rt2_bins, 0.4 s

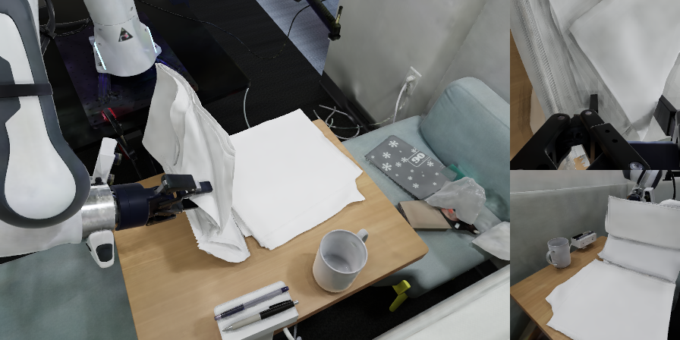R 521 -28 176, 2 90 -44, 23 43 87, 57. Camera 882 -125 717, -52 32 -79, 52 85 0

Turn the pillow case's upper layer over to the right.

0 127 117 121 143 128 127 206
